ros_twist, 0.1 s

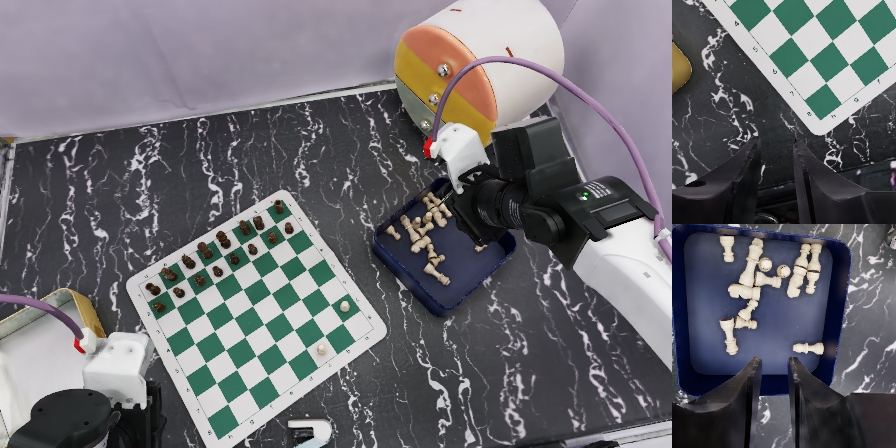R 377 -235 158, 51 22 -83, 57 -81 14, 20. L 183 230 154, 56 -14 -82, -25 -97 0, 24. Camera 144 2 754, 39 -7 -92, -18 -98 0

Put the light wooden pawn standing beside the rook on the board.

right_twist: {linear: {x: 0.052, y: 0.005, z: -0.047}, angular: {x: -0.47, y: 0.24, z: 1.00}}
right_gripper: {position: 0.020}
left_twist: {linear: {x: 0.000, y: 0.000, z: 0.000}, angular: {x: 0.00, y: 0.00, z: 0.00}}
left_gripper: {position: 0.026}
